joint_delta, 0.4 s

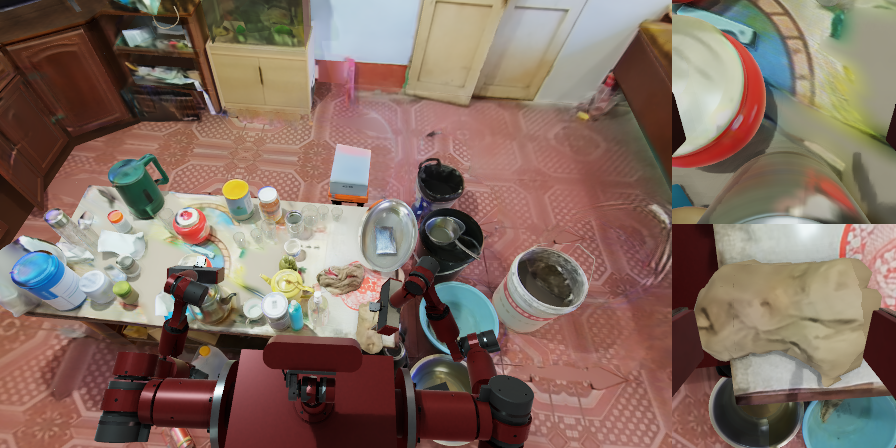R joints 139 -79 -116 -107 56 128 -27, 337 -172 114, 3 26 -96, 99 -12 0, 74. L joints -99 -86 112 -139 6 114 -19, 471 420 135, 56 0 -83, -1 -100 -1, 92. Camera -117 -32 1351, 55 1 -83, 4 -100 2

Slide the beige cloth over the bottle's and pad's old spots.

R480515476518487451464496 L503497506498506500498500
